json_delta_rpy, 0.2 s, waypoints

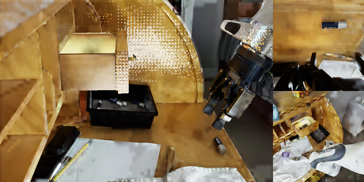R 466 -134 72, 45 19 -87, -36 93 2, 65. Camera 440 544 396, 26 -89 -37, -96 -28 0

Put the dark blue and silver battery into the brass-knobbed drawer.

{"arm": {"position": {"x": -14.1, "y": -2.7, "z": -20.8}, "rotation": {"roll": -0.5, "pitch": 0.3, "yaw": -0.3}}}
